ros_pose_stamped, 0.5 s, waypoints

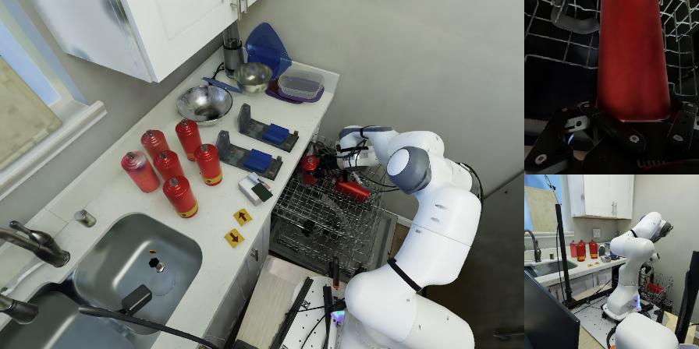R 385 -577 -139, 79 6 -61, -18 97 -14, 85. Camera 249 197 878, 25 -50 -83, -89 -45 0
pose: {position: {x: 0.3845, y: -0.5772, z: -0.1388}, orientation: {x: -0.111, y: 0.889, z: -0.021, w: 0.443}}
gripper: {position: 0.0846}

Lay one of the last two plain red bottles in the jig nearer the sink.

pose: {position: {x: 0.2852, y: -0.5629, z: -0.0438}, orientation: {x: -0.098, y: 0.887, z: -0.015, w: 0.451}}
gripper: {position: 0.0601}
